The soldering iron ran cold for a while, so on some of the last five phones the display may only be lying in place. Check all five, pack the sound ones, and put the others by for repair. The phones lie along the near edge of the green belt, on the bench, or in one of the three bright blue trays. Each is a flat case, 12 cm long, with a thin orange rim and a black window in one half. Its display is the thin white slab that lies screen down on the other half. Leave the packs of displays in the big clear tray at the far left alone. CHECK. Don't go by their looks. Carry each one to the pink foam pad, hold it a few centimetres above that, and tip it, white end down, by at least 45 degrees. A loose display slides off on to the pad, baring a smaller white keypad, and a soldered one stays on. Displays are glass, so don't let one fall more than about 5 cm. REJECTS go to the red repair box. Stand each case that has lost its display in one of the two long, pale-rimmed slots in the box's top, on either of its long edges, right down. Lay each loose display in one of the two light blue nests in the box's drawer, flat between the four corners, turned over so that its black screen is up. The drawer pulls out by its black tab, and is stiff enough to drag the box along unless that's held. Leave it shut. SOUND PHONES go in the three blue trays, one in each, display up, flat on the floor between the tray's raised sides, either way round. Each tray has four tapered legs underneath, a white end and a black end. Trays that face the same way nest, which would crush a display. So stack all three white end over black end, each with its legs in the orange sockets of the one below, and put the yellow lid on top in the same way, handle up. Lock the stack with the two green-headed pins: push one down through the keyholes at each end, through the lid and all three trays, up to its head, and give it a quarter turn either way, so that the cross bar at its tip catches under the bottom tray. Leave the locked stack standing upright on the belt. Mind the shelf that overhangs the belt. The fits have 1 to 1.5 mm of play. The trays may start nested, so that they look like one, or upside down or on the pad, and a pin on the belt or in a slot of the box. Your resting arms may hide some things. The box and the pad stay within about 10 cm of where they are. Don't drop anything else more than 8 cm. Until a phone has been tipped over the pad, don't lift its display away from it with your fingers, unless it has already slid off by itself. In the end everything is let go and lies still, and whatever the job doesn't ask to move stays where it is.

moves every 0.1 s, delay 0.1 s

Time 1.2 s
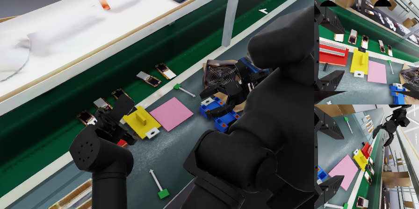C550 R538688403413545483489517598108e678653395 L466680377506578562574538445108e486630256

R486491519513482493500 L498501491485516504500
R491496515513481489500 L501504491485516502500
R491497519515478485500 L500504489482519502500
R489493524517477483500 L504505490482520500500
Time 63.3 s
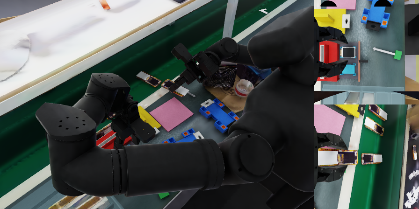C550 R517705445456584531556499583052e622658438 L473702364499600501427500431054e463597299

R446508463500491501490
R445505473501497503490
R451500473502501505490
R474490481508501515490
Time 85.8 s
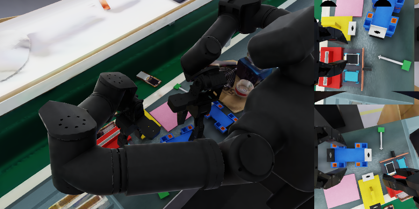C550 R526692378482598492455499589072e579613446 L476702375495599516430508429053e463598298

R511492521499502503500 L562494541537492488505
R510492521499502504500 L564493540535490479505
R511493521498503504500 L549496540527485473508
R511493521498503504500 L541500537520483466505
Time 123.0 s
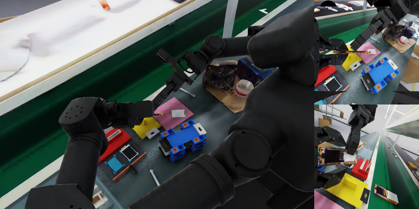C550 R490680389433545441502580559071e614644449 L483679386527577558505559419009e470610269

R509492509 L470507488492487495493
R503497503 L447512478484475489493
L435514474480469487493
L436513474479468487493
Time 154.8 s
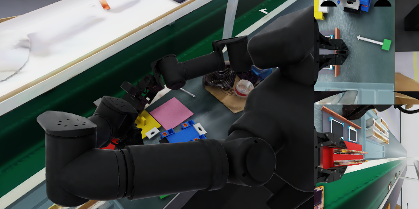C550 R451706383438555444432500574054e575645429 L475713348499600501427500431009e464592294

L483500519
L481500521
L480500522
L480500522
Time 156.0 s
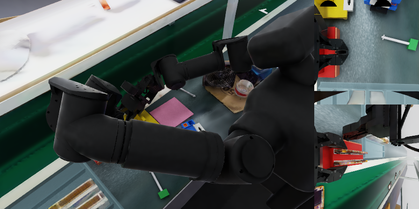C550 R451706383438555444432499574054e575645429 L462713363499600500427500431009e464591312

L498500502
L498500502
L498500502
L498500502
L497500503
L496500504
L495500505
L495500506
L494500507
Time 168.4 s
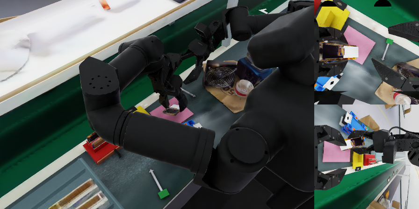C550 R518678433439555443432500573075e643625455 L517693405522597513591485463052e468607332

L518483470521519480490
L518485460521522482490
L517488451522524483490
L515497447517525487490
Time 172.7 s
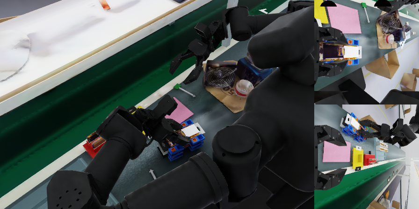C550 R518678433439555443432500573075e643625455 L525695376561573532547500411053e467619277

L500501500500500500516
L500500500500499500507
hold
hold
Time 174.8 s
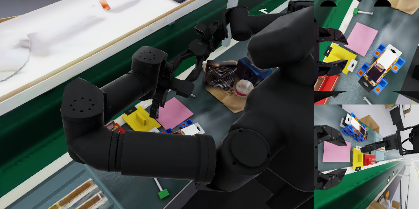C550 R518678433439555443432500573075e643625455 L497689399495599515454511412049e463603317

L461508507497531511500
L471510504499519506500
L481510502499508503500
L493506501500503501500
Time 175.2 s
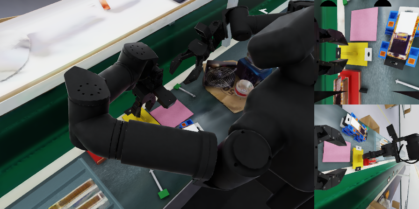C550 R518678433439555443432500573075e643625455 L483693401487598515426500433046e464599322

L497502501
hold
hold
L500502500
L499504500
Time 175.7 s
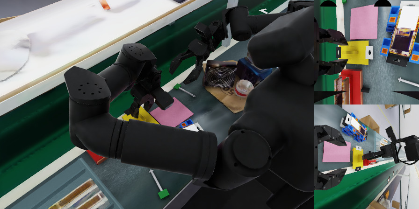C550 R518678433439555443432500573075e643625455 L482694401486598516424500435046e464600323

L499509500
L499513501
L499517501
L498519502
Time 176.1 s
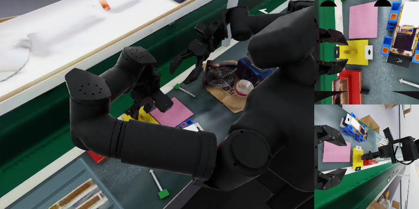C550 R518678433439555443432500573075e643625455 L482698401486598516424500435046e464601323

L498519501
L499517501
L500511501
L499507501
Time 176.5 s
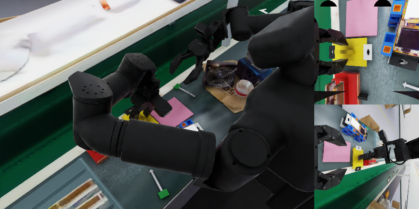C550 R518678433439555443432500573075e643625455 L481705402487598516424500435046e465604325

L499503502500500500460
L500501501500500500460
L500500501500500500465
L500500500500500500484
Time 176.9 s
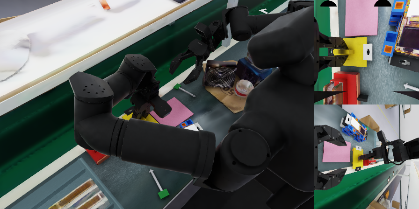C550 R518678433439555443432500573075e643625455 L481706402486598516424500434015e465604326

L500500500500501500489
L500500500500501500489
L501500500500500500489
hold
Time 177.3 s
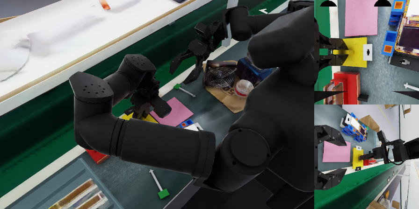C550 R518678433439555443432500573075e643625455 L481706402487598516424500435012e465604326

hold
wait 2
L499493501
L499485501
L497469503503513502490
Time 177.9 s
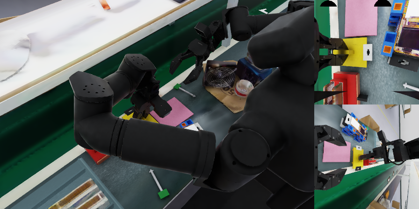C550 R518678433439555443432500573075e643625455 L481705402487598515424500435012e465603325

L496458505507525503490
L499455505510536504490
L503459502510542506490
L513464496507545507490
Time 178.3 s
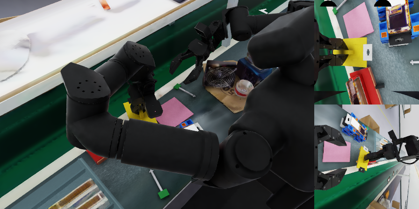C550 R518678433439555443432500573075e643625455 L481691402492595529404500471012e464595320

L519465493505545508490
L531470486502546508490
L538475481500546508490
L550485474496546506490
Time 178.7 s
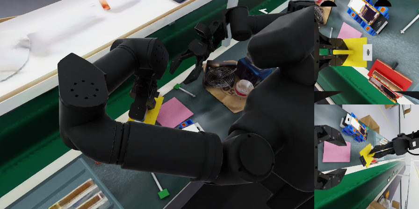C550 R518678433439555443432500573075e643625455 L491680397504594534407491536012e465588315

L556493469492545505490
L554503470490539502490
L548509472489531500490
L531511482493518499490
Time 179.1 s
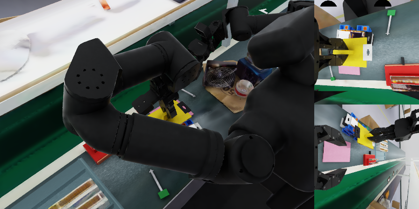C550 R518678433439555443432500573075e643625455 L513679385516597516443496582012e467583319

L518511490497508500490
L506506497
L503502499
hold
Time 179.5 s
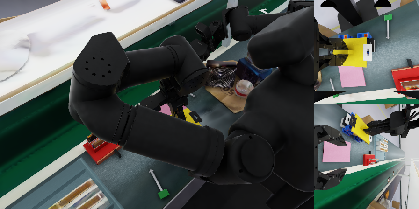C550 R518678433439555443432500573075e643625455 L520683381518598509454500589012e469582324

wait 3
L503501495501499499490
L505503489
L507505485
L507505486
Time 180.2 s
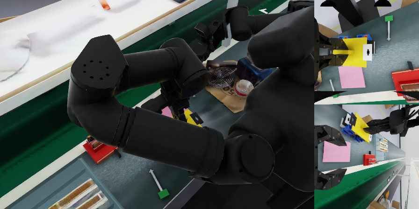C550 R518678433439555443432500573075e643625455 L521683379518598510453500588012e468583323

L506505489
L504504493
L501503497
L500501499
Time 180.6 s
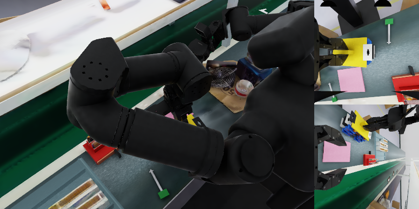C550 R518678433439555443432500573075e643625455 L523685375518598510453500588012e468584323

hold
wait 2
L500503500
L500506500
L500505499
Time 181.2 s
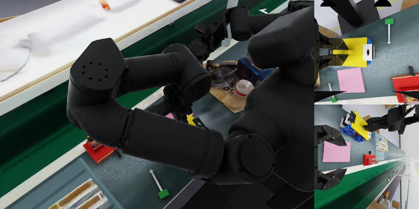C550 R518678433439555443432500573075e643625455 L523686375519598510453500588012e468584323

L500505500
L500506501
L500504500
L500500500
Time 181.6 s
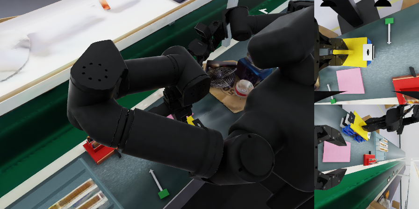C550 R518678433439555443432500573075e643625455 L523687375519598510453500588012e468585323

hold
L500499500
hold
L500500500500500500529
L500500500500500500529
L499496500500500500525
L499491499500500500511
L498481499
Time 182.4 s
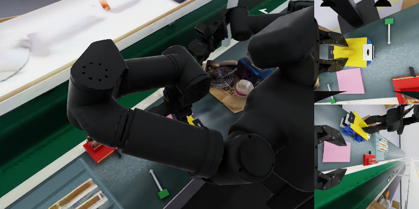C550 R518678433439555443432500573075e643625455 L523686375519598510453500588038e468584322

L497472500
L492472485500495500500
L489477468499490500500
L485494451496475499500
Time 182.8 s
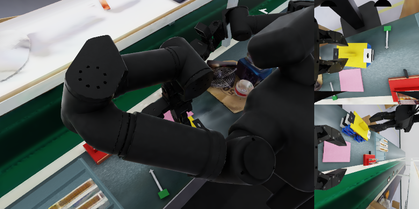C550 R518678433439555443432500573075e643625455 L522677369520598509448502586040e468579314

L483507444494462499500
L481519438493457500508
L481524439495456501508
L484530442498457502510
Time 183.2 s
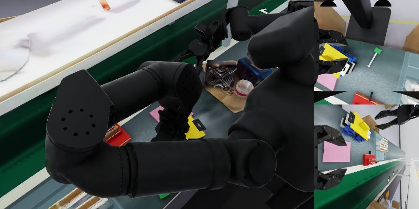C550 R518678433439555443432500573075e643625455 L515680347514598512412506547044e468585291

L487533448500458503506
L492534459503460502506
L496534469506460502500
L498534480509463501500e606598437
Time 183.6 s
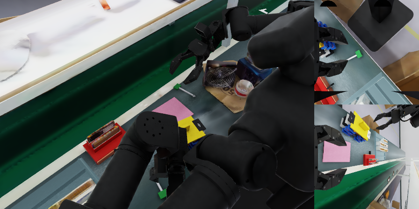C550 R518678433439555443432500573075e643625455 L507693330497598519400499491052e482618258

L498533485510466501500e614566456
L498524491507479502500
L501518496503491500500
L500509499e513504498
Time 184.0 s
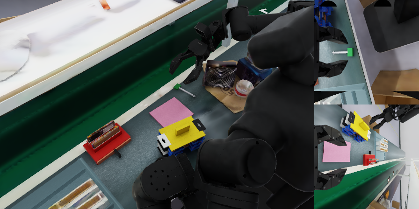C550 R518678433439555443432500573075e643625455 L505704325486595527411500454054e517646242

L501503500e502498498
hold
hold
hold
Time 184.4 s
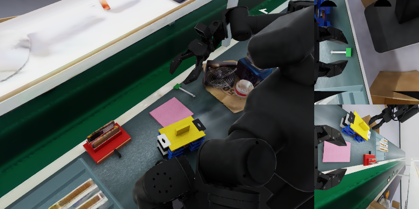C550 R518678433439555443432500573075e643625455 L506706325486595527412500453054e519647242

L499503500
L499506500
L501514501
L502520501
L502516502e505500499
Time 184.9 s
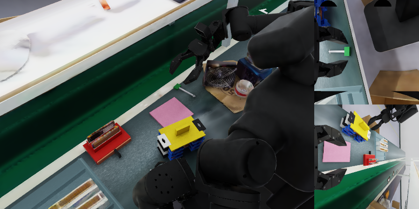C550 R518678433439555443432500573075e643625455 L505710325485595527412499453054e521648243

L502510502e496491495
L501504499500501500468
L503501499500501500468
L501500500500500500475
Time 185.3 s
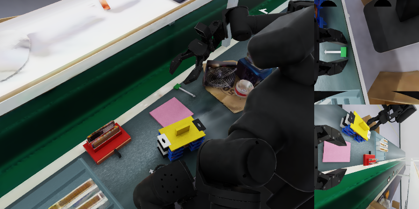C550 R518678433439555443432500573075e643625455 L505713325486595528412500453040e522648242

L500500500500500500489
L500500500500500500489
L500500500500500500489
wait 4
L499494501
L497487503
L489472512498496496490e445473505
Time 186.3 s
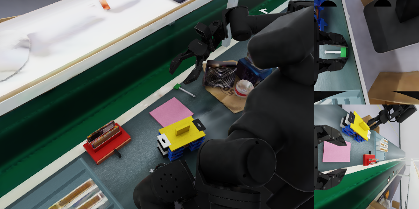C550 R518678433439555443432500573075e643625455 L506712326486595528412501453033e518646243

L485462519496492491490e425462515
L476455525492484482490
L476450531490477473490
L471448536488473470490
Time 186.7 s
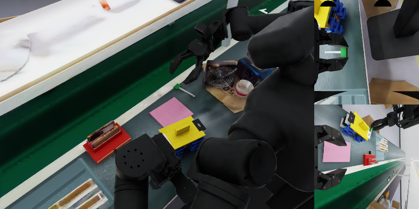C550 R518678433439555443432500573075e643625455 L503696334506598519422517439033e493631249

L475449538488472468490
L482455537488472468490
L487460535487472467490
L495466531487473466490
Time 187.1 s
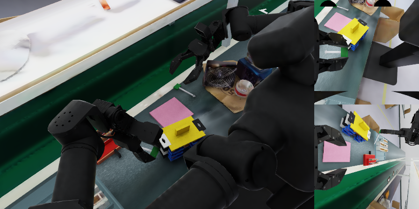C550 R518678433439555443432500573075e643625455 L497674349548587515465534413033e473608264

L500473529487473466490
L508481524487473465490
L512486521486474465490
L515494515488477468490
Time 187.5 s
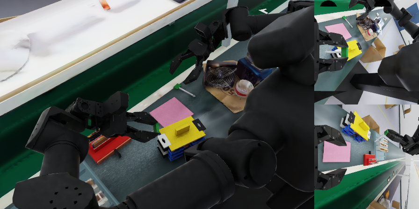C550 R518678433439555443432500573075e643625455 L499661361578557528517523404033e469603271

L515499511490480472490
L514504506493487481490
L512508503496493490490
L507505502498497496490
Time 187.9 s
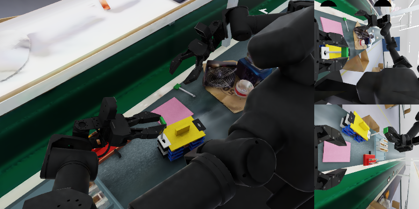C550 R518678433439555443432500573075e643625455 L503661365584533543545502410033e471608268

L503503500
hold
hold
L499502501
L498504501
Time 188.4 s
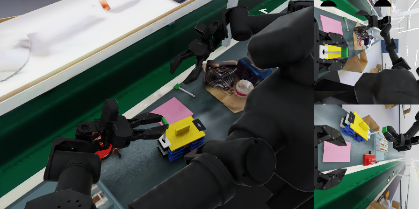C550 R518678433439555443432500573075e643625455 L505662366584531544546500411033e471609268

L498507500
L499507500
L500508500
L500508500
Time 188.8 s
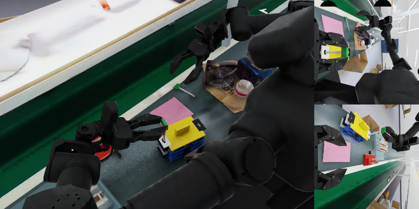C550 R518678433439555443432500573075e643625455 L504664366584531544546500411033e470608270

L500505500
L500502500
hold
hold
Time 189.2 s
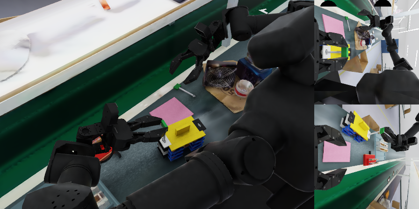C550 R518678433439555443432500573075e643625455 L504666366584531544546500411034e469608271

hold
L500503500
L500506500
L500508500
L500508500
L500508500
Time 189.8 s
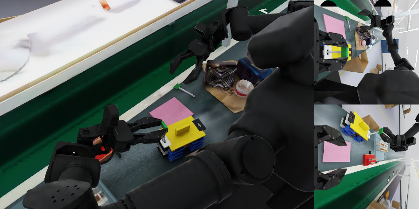C550 R518678433439555443432500573075e643625455 L504668366584531544546500411034e469608273

L500507500
L500507500
L500508500
L500508500
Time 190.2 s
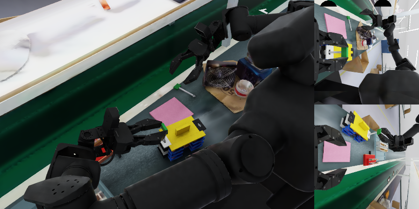C550 R518678433439555443432500573075e643625455 L504671366584531544546500411034e468608275

L500508500
L500507500
L500507500
L500508500
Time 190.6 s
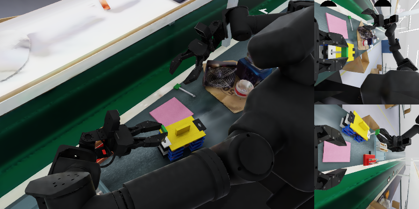C550 R518678433439555443432500573075e643625455 L504674366584531544546500411034e467609277

L500508500
L500508499
L500507500
L500507500
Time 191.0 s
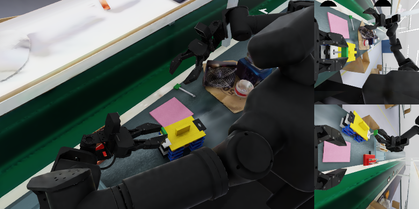C550 R518678433439555443432500573075e643625455 L504677366584531544546500411034e466610280

L500507500
L500508500
L500508500
L500508500
